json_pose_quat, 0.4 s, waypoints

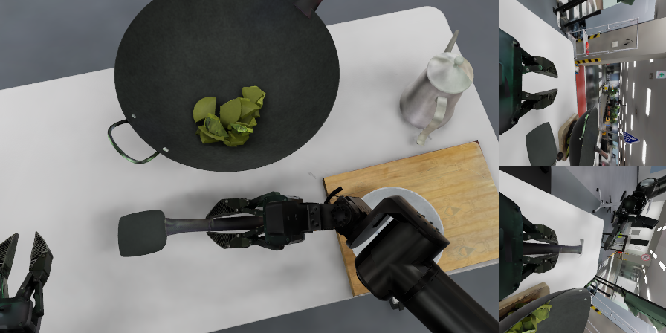R 440 -22 109, 24 84 -49, 97 -15 21, 24. L 471 284 149, 94 -13 -31, -14 -99 0, 31. Camera 221 -42 998, 33 -7 -94, -21 -98 0
{"right": {"position": [0.440, -0.022, 0.109], "rotation": [0.251, -0.620, -0.602, -0.437], "gripper": 0.024}, "left": {"position": [0.471, 0.284, 0.149], "rotation": [0.041, 0.808, -0.056, 0.585], "gripper": 0.031}}

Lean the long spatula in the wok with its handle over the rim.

{"right": {"position": [0.468, -0.054, 0.237], "rotation": [0.250, -0.637, -0.540, -0.490], "gripper": 0.000}, "left": {"gripper": 0.032}}
